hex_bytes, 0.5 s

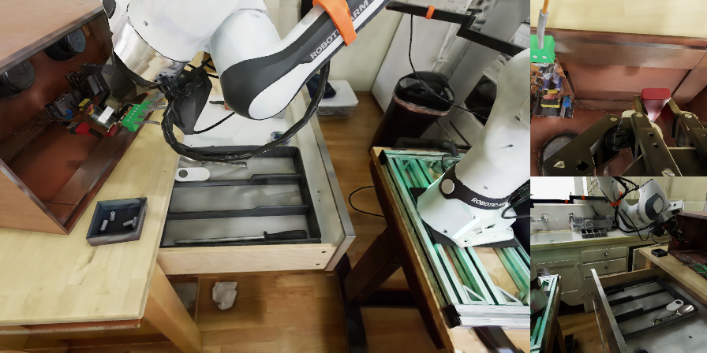R -267 288 361, -67 74 5, -6 1 -100, 23. Camera 414, 4 74 67, 100 -6 0

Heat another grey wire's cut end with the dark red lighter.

7BF8C9B988067F280FFF6
